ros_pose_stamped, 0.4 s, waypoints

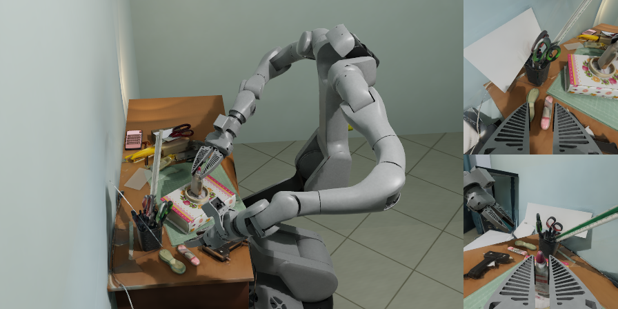R 469 82 169, 58 72 -38, 80 -58 12, 25. L 498 351 119, 53 -53 -67, -71 -71 0, 47. Camera 510 1569 1261, -9 -82 -56, -99 10 0
right_pose: {position: {x: 0.4689, y: 0.0817, z: 0.1686}, orientation: {x: -0.725, y: -0.407, z: -0.516, w: 0.207}}
right_gripper: {position: 0.0254}
left_pose: {position: {x: 0.4982, y: 0.3508, z: 0.1186}, orientation: {x: 0.843, y: -0.349, z: 0.377, w: 0.157}}
left_gripper: {position: 0.0466}

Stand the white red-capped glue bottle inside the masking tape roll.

right_pose: {position: {x: 0.4682, y: 0.0824, z: 0.1617}, orientation: {x: -0.725, y: -0.407, z: -0.514, w: 0.210}}
right_gripper: {position: 0.0000}
left_pose: {position: {x: 0.4983, y: 0.3506, z: 0.1187}, orientation: {x: 0.843, y: -0.349, z: 0.377, w: 0.157}}
left_gripper: {position: 0.0480}
